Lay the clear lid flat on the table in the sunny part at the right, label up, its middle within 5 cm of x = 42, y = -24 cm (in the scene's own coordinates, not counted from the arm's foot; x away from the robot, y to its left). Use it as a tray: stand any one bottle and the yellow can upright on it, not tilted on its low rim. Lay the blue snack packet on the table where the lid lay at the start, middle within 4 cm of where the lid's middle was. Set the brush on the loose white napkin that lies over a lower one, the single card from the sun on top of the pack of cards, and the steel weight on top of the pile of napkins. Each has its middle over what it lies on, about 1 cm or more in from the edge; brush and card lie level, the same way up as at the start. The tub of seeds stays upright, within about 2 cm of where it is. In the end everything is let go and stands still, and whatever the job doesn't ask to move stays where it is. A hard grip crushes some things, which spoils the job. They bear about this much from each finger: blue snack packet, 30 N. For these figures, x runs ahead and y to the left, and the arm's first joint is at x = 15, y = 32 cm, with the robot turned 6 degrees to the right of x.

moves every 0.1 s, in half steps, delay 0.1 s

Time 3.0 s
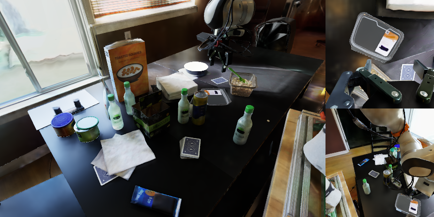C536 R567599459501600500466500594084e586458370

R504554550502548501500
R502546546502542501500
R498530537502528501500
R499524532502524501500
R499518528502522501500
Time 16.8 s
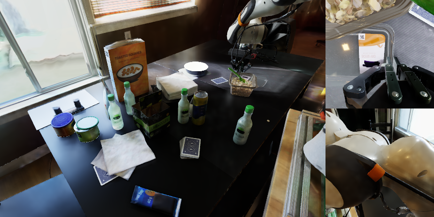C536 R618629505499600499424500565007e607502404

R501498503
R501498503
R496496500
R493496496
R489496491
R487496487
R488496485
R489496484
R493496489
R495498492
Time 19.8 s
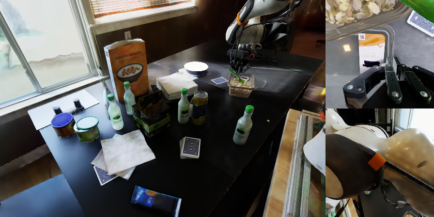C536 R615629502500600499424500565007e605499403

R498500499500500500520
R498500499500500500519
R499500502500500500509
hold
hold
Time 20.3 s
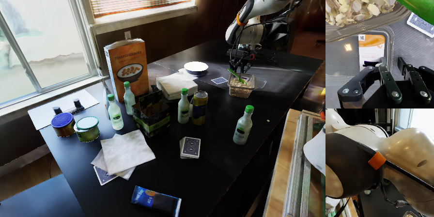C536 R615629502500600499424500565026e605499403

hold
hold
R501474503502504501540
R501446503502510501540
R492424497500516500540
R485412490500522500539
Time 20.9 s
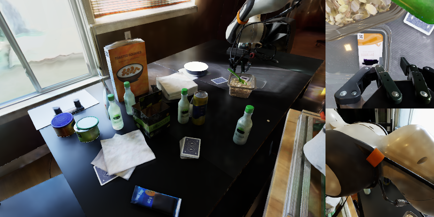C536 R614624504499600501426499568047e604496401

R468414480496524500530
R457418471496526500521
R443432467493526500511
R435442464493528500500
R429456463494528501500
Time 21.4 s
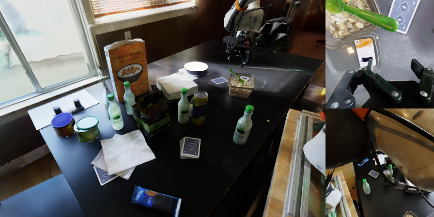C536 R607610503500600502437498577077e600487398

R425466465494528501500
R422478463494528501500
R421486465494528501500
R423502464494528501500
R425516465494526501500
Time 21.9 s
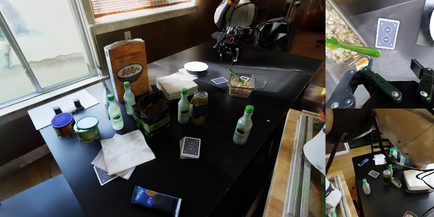C536 R590605498500600502452499588077e592482393

R438532466496518502500
R453538473497512501500
R467542482500506500500
R484534492
R489534498
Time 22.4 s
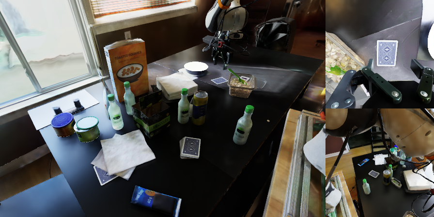C536 R580610492501600499459501591077e587482391

R490532501
R489532503
R489532503
R486532503
R486532503
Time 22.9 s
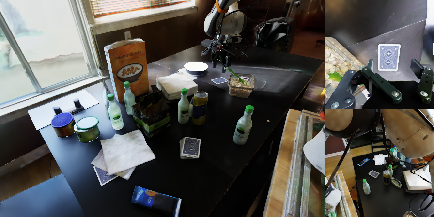C536 R580613491501600500459501591077e586483391

R486530503
R488528504
R490524505
R491518506
R493514507
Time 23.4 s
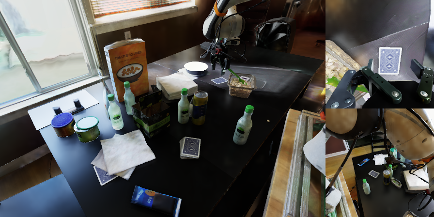C536 R579616490501600500459501591077e585484392

R493512507
R493512507
R493512507
R495512508
R496510507
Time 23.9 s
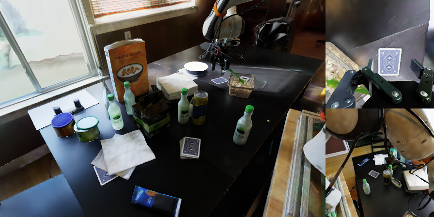C536 R578617490500600500460500592077e585484392

R497506508
R499502509
R500498507
R501498506
R503498502
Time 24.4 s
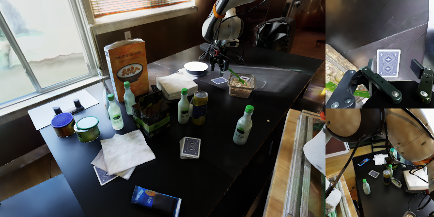C536 R577618491500600500460500592077e584486392

R504500500
R504500498
hold
hold
hold
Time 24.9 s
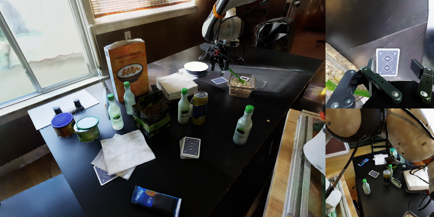C536 R578618491500600501459499591077e584486393

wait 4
R500520496
R500538496
R499550497
R499542502
R496538507
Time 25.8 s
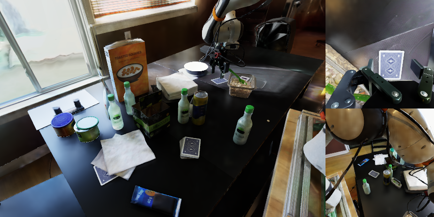C536 R578623489501600498459502591077e584488393

R494532513
R493528515
R493528515
R494526513
R494526513
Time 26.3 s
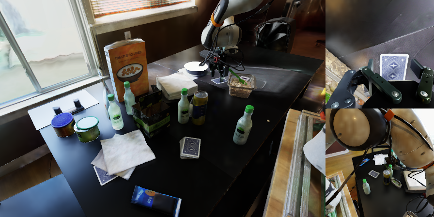C536 R579627489501600498459503591077e583492395

R494524513505502503500
R494522513504502505500
R493516515504502505500
R493510515505500503500
R494506513505500503500
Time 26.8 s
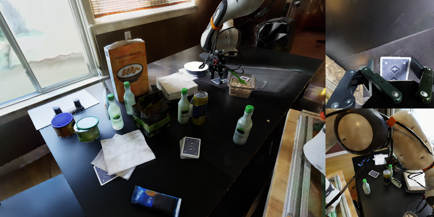C536 R578631489501600497460503591077e583494396

R494504513505500503500
R495504511
R495504511
R496504510
R499504506
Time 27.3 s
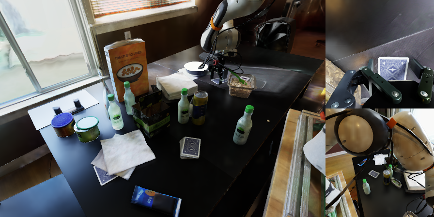C536 R578631490500600499460501592077e584495396

R501502503
hold
hold
R500500500500500500465
R500498500500500500465
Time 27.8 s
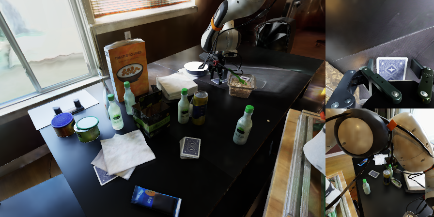C536 R578631491499600500460500592075e584495396

R501498498500500500467
R501502498500500500477
R501504494498500499481
R502504497498500499481
R502504497498500499481
R502504497
R502504497
R502504497
R502502497
R502502497
R502502497
R502502497
R502502497
R490494496
R479484499
R467480500
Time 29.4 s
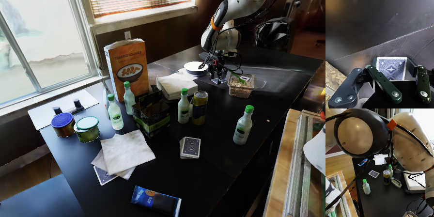C536 R577631491499600500459500591061e584495396

R453476504
R455466508
R463454510
R478444510
R491434506
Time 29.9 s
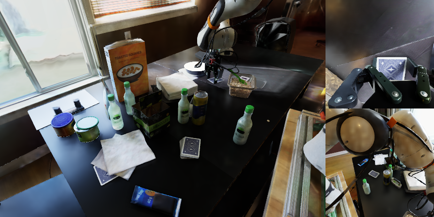C536 R570629491499600499458500591061e582494395

R498418503
R500404500
R499388497
R499378490
R492382467
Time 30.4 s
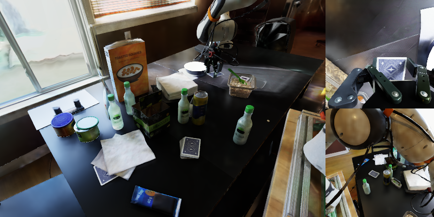C536 R570619494499600499458500591061e582490393

R487388445
R480402419499500497490
R476412403499496497490
R474422394501492498490
R475426393503492499490
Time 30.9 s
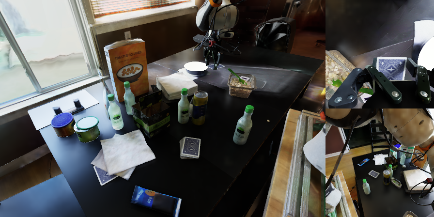C536 R566604485500600498454502589061e581477385

R477432394504490500490
R478436392504490500490
R478442392503488502490
R478446392505488503490
R478452392505488503490
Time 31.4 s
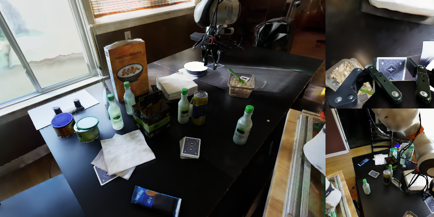C536 R559598468501600497447503585061e581465375

R478456392506488501490
R478460392506488501490
R477464394505488503490
R477468394505490503490
R476470395507490504490
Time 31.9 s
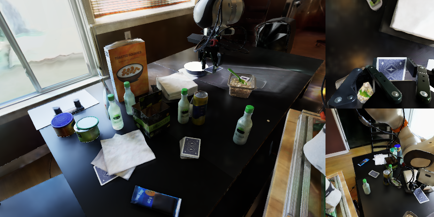C536 R554595451502600497438503578061e583456365

R474470394507490504490
R474470394507490504490
R471468395507490504490
R471468395506490506490
R471466395506490506490
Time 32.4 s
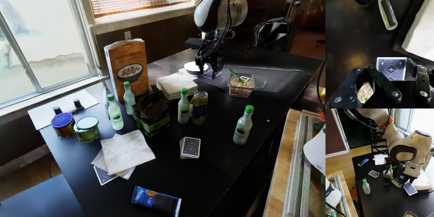C536 R548594434502600498431503572061e585451356

R471466395506490506490
R470464397506490506490
R470462397506492506490
R470462397505492508490
R470462397505492508490
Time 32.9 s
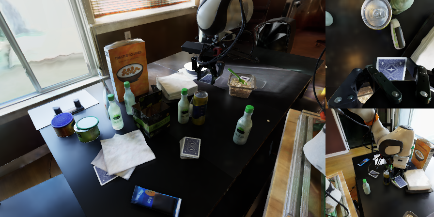C536 R542592417503600498424504565061e589446348

R469460398503490507490
R469460398503490507490
R469460398503490507490
R472460398503490507490
R473464396503490507490
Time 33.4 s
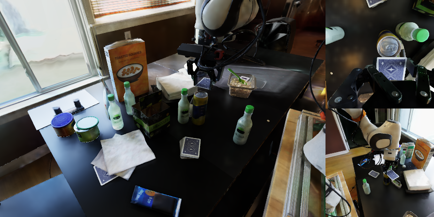C536 R536588400503600499418503557061e595442341

R476468395503490507490
R476474395501490506490
R475480397501492506490
R474490399501492506490
R474498401502490504490
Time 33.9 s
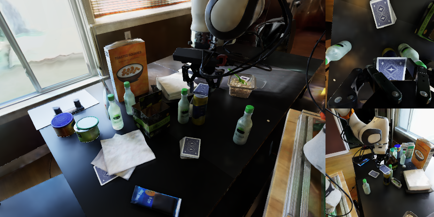C536 R530586382502600498413503549061e598441336

R475510404504490505490
R473518408503490507490
R473530415503490507490
R474542420503490507490
R473554426501492506490
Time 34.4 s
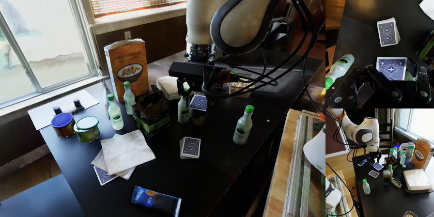C536 R525590366502600499408502540061e595441333

R475564430501492506490
R475574438501492506490
R477580443500492504490
R480586457500494504490
R482590468500494504490
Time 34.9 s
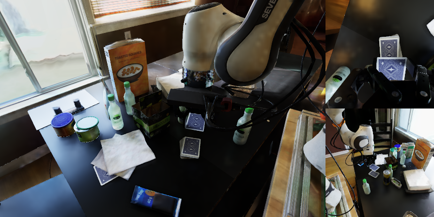C536 R522604354502600500405502530061e583445334

R483588482500494504490
R484580492500494504490
R484568499501494506490
R483544504501496506490
R483534504501498506490
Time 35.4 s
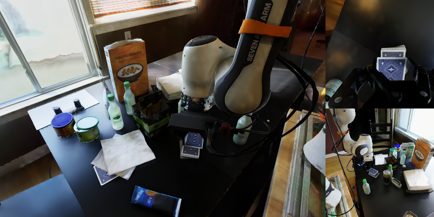C536 R522619352502600499403503526061e569453338

R485526505
R485522505501498506490
R488518504
R488516504
R488514504501500506490
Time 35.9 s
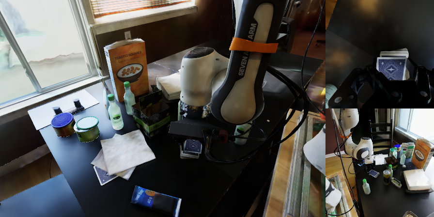C536 R521624352503600499403503525061e563458339

R488514504501500506490
R488514504501500506490
R490508505501500506490
R490502505503502507490
R490498505503502507490
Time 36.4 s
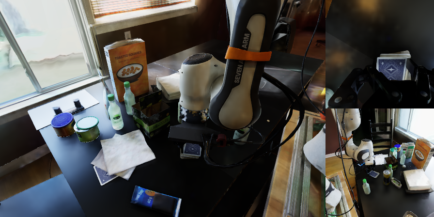C536 R521627352503600499403503524061e560460340

R490496505503502507490
R491496504501502506490
R492496505
R495496504
R496496502
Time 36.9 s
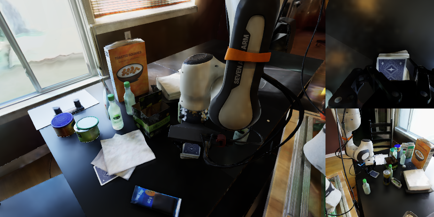C536 R520627352501600499403501525061e560460340

hold
R501496498
R502496497
R502496497
R502496497
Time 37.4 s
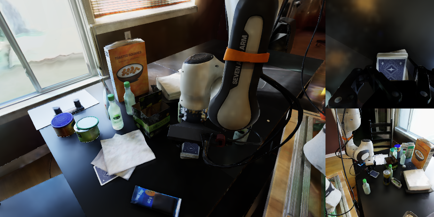C536 R520627353500600500403500525061e560460340

R503496499
R503496499
R503496499
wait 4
R500496500500500500514
R500498500500500500511
R500498500500500500511
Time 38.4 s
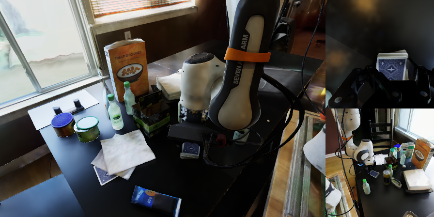C536 R520626352500600500403500525067e560460340

hold
hold
hold
R500478500500490500500
R500456500500478500500
R499438494501466498500
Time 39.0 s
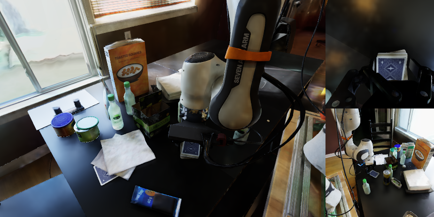C536 R519625352499600500402499521072e562458339

R497428489501456498500
R492426479499452497500
R489430472500448496500
R484442464500448496500
R478452463502448497500
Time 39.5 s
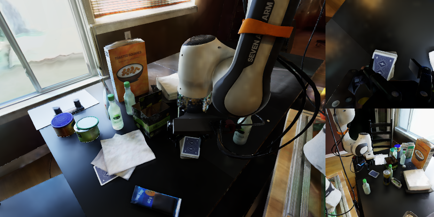C536 R516613347499600499400499493072e571452336

R475466461502448497500
R470474460502448497500
R466484460502448497500
R460490459502448497500
R457500459503448495500
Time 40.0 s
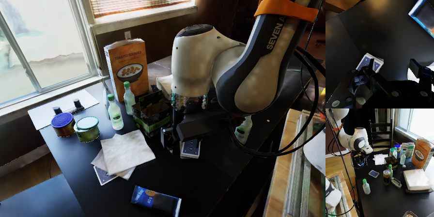C536 R510607337498600499408498462072e575449333

R455506458503446495500
R451516458503446495500
R449524457503448495500
R449530457503448495500
R449534457503448495500
